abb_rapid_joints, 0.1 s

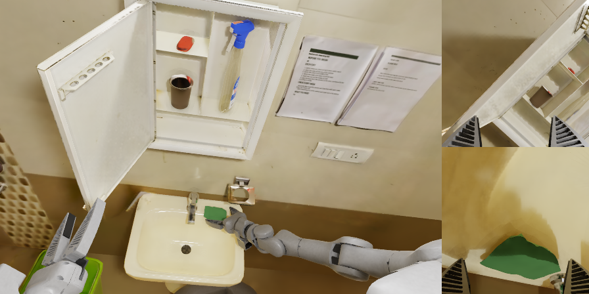R joints -50 -11 -59 -41 -135 -1 14, 575 -66 5, 71 18 -68, -25 97 0, 119. L joints 123 20 -84 -131 -114 61 -18, 339 408 662, 92 -38 -10, -21 -68 71, 84. Camera -5 332 1257, 58 -32 -75, -31 -94 16
T_ROB_R: MoveAbsJ [-49.9,-11.3,-59.4,-41.4,-134.7,-1.5,14.2], vmax, fine, tool0;
T_ROB_R: g_MoveTo 118.9;
T_ROB_L: MoveAbsJ [123.0,20.5,-84.3,-130.9,-113.9,61.2,-17.8], vmax, fine, tool0;
T_ROB_L: g_MoveTo 84.1;

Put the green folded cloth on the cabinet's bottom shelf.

T_ROB_R: MoveAbsJ [-49.7,-11.0,-59.6,-40.9,-135.0,-1.9,13.9], vmax, fine, tool0;
T_ROB_R: g_MoveTo 119.8;
T_ROB_L: g_MoveTo 85.5;
